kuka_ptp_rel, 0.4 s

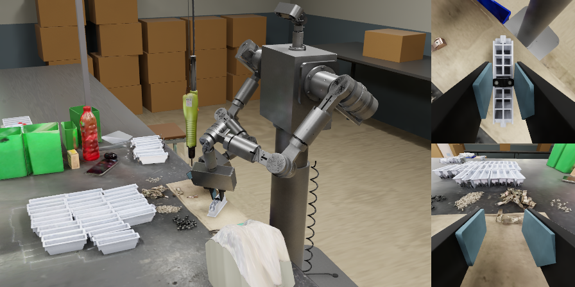R joints 130 -99 -23 75 -20 -91 -68, 413 -54 65, 91 4 -42, 5 -100 1, 42. L joints -127 -93 144 -77 -52 94 72, 370 123 58, -27 -33 -91, -77 64 -1, 23. Camera 942 1678 871, -32 -88 -34, -94 34 0

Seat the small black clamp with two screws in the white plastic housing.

R: GRIP(42.1)
L: PTP_REL {A1 -0.02, A2 -0.17, A3 -0.25, A4 1.21, A5 -0.18, A6 -0.28, A7 0.93}
L: GRIP(17.0)
